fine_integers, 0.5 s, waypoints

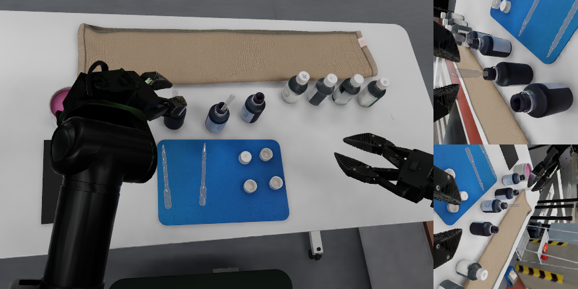R 403 -196 183, 57 67 -47, 76 -64 0, 36. L 539 133 159, 46 -60 -65, 79 61 0, 33. Camera 147 209 855, 36 -20 -91, -8 -98 18
40335,-19613,18288,-21523,-10033,-12985,3576,53906,13280,15919,10212,20880,-4754,3287

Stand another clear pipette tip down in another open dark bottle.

40344,-19611,18299,-21524,-10033,-12989,3608,50455,14990,17722,13477,19912,-2919,3612
